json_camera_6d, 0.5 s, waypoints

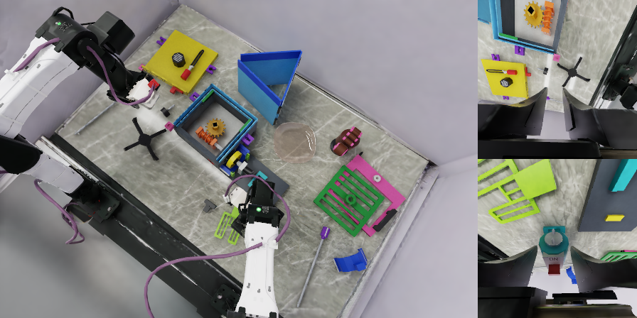R 80 213 811, 0 25 97, 64 -75 19, 75. L -270 -161 723, 39 41 83, -47 86 -21, 35. Camera 883, 0 -25 -97
{"right": {"position": [0.080, 0.213, 0.811], "rotation": [-0.769, -0.619, 0.157, 0.639, -0.745, 0.191], "gripper": 0.075}, "left": {"position": [-0.270, -0.161, 0.723], "rotation": [0.794, 0.306, -0.525, -0.467, 0.860, -0.206], "gripper": 0.035}}

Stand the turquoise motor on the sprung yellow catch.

{"right": {"position": [0.081, 0.204, 0.795], "rotation": [-0.767, -0.623, 0.155, 0.642, -0.742, 0.193], "gripper": 0.037}, "left": {"position": [-0.271, -0.161, 0.722], "rotation": [0.793, 0.310, -0.525, -0.470, 0.858, -0.204], "gripper": 0.034}}
